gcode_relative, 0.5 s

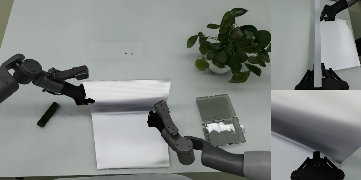R 349 -85 43, 68 38 -63, 48 -88 -1, 0. L 379 164 138, -13 -70 -70, -95 -11 28, 11. Camera 147 3 858, 36 -2 -93, 0 -100 2

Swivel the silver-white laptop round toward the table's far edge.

T1 G91 G1 X26.1 Y5.3 Z1.7 A0.0 B0.6 C4.1 S0.0
T2 G91 G1 X-9.7 Y2.1 Z-1.1 A0.3 B-0.4 C9.4 S0.0
